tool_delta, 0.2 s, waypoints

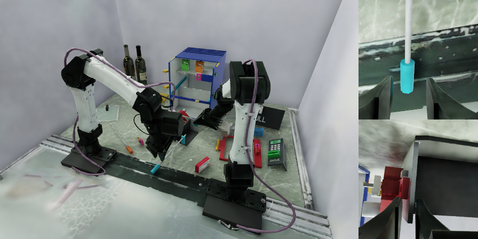R 89 568 783, -48 84 25, -37 7 -93, 9. L -77 550 540, 16 94 30, 85 2 -52, 28. Camera 627, 0 58 82, 100 0 0

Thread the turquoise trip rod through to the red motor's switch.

R506499508500501500499 L500500500500500500501
